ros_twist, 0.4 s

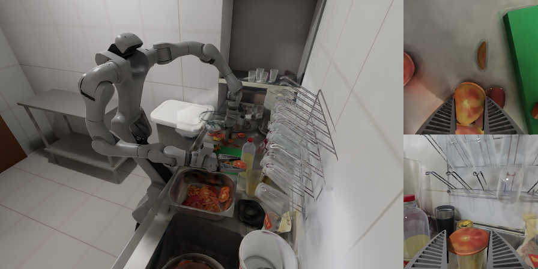R 582 -72 213, 91 37 -19, 38 -93 1, 68. L 432 389 19, -3 -13 -99, -23 -96 13, 48. Camera 656 -802 878, -28 77 -56, 94 34 0

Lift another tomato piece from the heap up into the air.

right_twist: {linear: {x: 0.058, y: -0.121, z: -0.001}, angular: {x: -0.01, y: 0.00, z: -0.19}}
right_gripper: {position: 0.062}
left_twist: {linear: {x: 0.002, y: 0.000, z: 0.004}, angular: {x: 0.00, y: 0.00, z: 0.02}}
left_gripper: {position: 0.046}
